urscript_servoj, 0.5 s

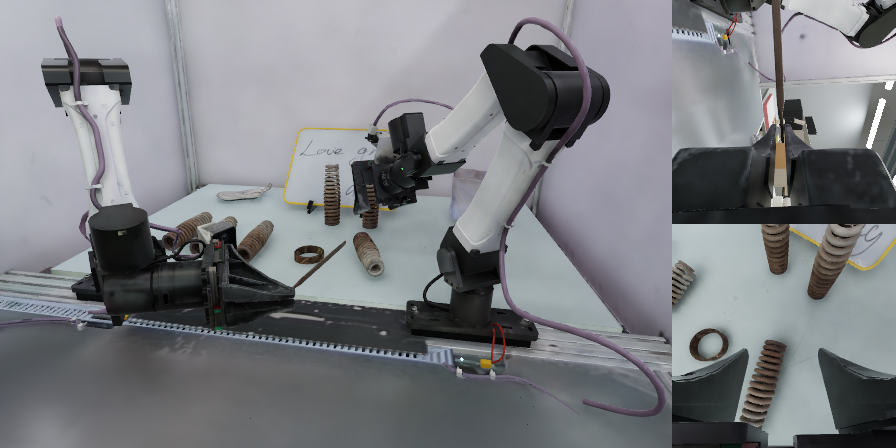R joints 32 65 25 13 -3 0, 281 -121 114, 73 51 -45, 57 -82 -2, 81. L joints -139 106 35 63 -73 -92, -194 -61 154, 40 -92 -3, -6 -7 100, 4. Camera -598 -197 403, 92 17 -36, 18 -98 0
servoj([0.5519, 1.1359, 0.4418, 0.2193, -0.0509, -0.0060]) # right
rq_move(12) # right
servoj([-2.4336, 1.8492, 0.6125, 1.1053, -1.2675, -1.6081]) # left
rq_move(243) # left

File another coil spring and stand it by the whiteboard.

servoj([0.7876, 1.0822, 0.4563, -0.0117, 0.3308, 0.2390]) # right
rq_move(10) # right
rq_move(255) # left
